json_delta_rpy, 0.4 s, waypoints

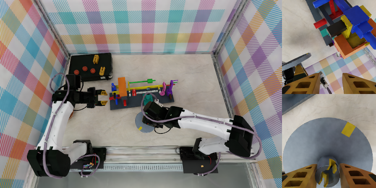R 155 -29 116, 28 40 -87, -14 -88 -44, 26. L 243 191 219, 34 -66 -67, 89 -1 46, 26. Camera -163 1 960, 50 1 -87, -1 -100 -1

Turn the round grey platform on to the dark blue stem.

{"right": {"position": {"x": 20.2, "y": 38.2, "z": 57.4}, "rotation": {"roll": 24.3, "pitch": -3.7, "yaw": -0.1}, "grip": 0.00}, "left": {"position": {"x": -13.8, "y": -20.1, "z": 30.5}, "rotation": {"roll": -8.5, "pitch": -20.0, "yaw": -6.9}}}
